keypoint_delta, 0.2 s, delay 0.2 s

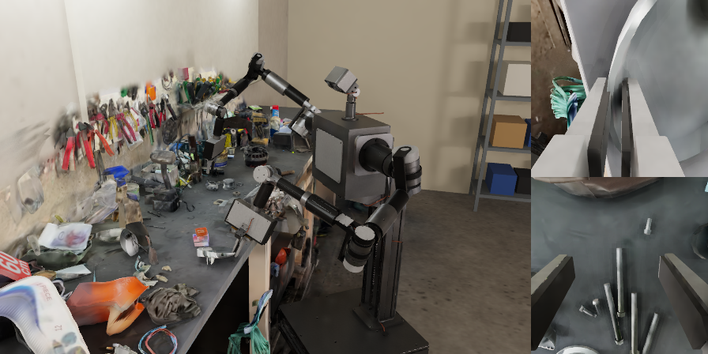R -266 737 2127, -23 97 7, 31 0 95, 44. L -99 764 1366, -42 90 -8, -81 -34 47, 4. Camera 805, 0 34 94, 100 0 0

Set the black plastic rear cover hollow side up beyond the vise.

R500500500499500496501500504 L500503500503501498496498502
